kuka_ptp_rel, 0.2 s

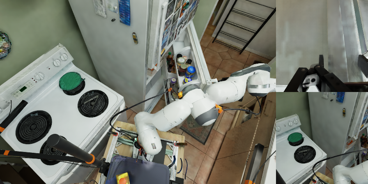R joints -57 39 -1 -67 40 72 -130, 470 -410 221, 24 74 -63, -95 32 0, 65. Camera -249 -5 1138, 50 12 -86, 24 -97 0

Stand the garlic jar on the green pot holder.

PTP_REL {A1 -0.02, A2 0.11, A3 0.01, A4 0.10, A5 0.12, A6 -0.07, A7 0.08}
GRIP(68.1)
